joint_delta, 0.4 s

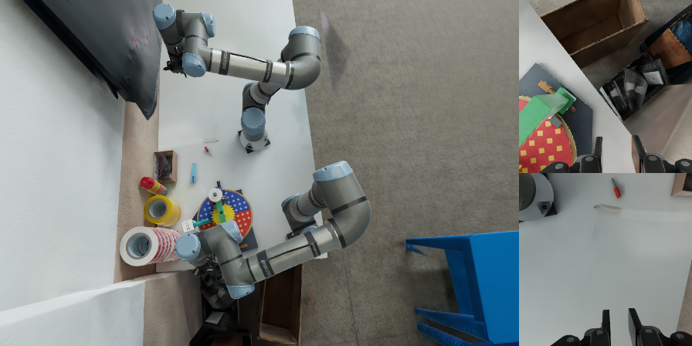R joints -116 -62 -101 -107 90 -105, 195 -546 390, 0 1 -100, 98 -19 0, 20. L joints -92 -80 -106 -84 102 -126, 413 212 290, 2 20 -98, 83 54 13, 29. Camera 219 244 1429, -11 -24 -96, -91 42 0

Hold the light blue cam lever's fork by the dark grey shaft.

R500500500500500500501 L450476509509504484500
